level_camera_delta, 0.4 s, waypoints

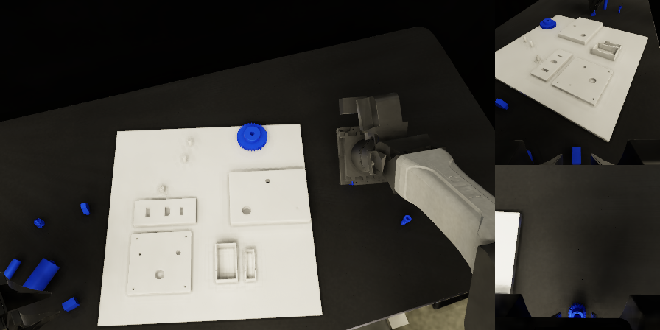R 202 748 341, -5 87 49, 100 0 8, 35. L -322 708 95, 73 50 47, 54 0 -84, 32. Camera 777, 0 90 44, 100 0 0

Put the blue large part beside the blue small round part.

R493451498500499499517 L500500500500500500499
